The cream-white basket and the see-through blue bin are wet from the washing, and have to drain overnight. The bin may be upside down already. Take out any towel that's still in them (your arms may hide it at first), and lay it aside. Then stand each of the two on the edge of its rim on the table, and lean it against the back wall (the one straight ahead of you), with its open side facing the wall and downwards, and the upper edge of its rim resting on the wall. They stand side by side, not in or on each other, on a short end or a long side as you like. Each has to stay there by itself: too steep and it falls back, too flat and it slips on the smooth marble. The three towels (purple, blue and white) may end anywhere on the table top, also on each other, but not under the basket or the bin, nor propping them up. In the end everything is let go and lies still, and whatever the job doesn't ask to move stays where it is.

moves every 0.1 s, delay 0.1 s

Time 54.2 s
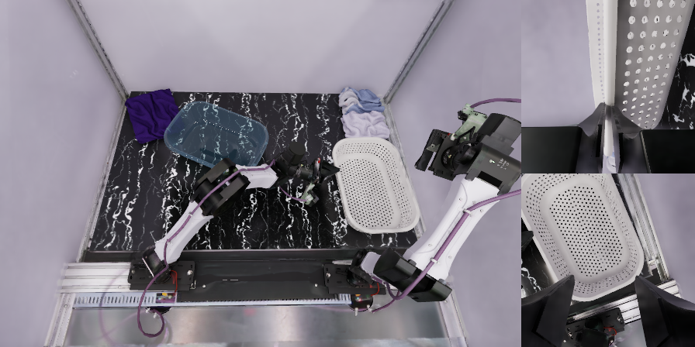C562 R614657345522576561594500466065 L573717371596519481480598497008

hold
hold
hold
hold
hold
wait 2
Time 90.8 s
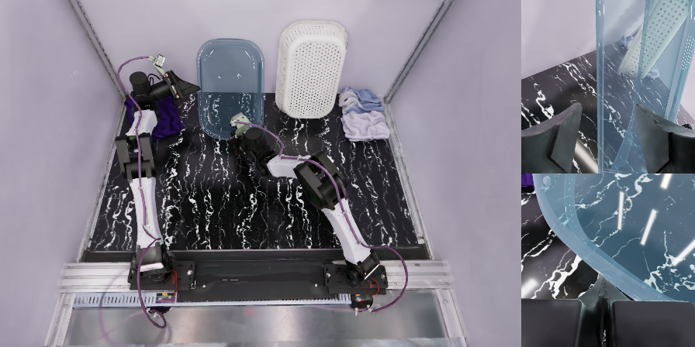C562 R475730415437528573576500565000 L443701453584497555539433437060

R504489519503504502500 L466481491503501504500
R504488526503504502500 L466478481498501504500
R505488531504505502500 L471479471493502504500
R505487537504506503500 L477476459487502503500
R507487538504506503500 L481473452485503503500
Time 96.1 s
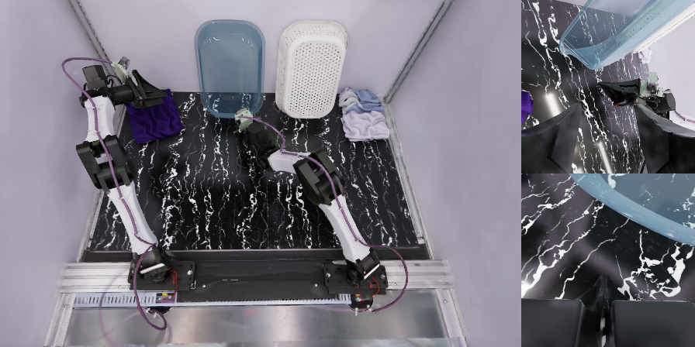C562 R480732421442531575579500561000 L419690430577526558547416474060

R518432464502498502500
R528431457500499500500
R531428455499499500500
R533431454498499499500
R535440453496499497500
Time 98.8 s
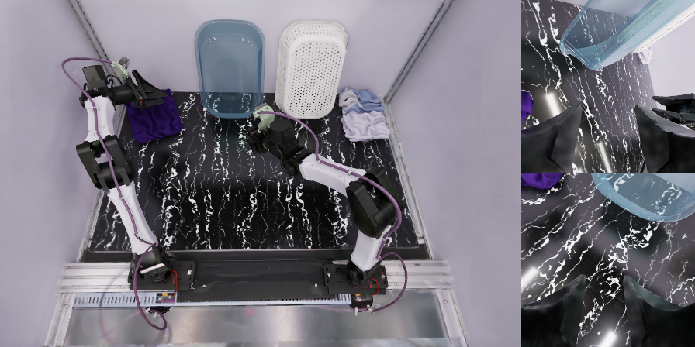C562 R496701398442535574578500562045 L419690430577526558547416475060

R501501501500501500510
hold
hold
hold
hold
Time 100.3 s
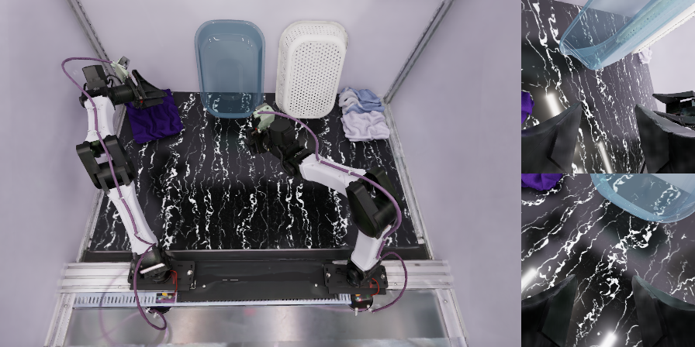C562 R496701398442535574579500562059 L419689430577526558547416474060

done
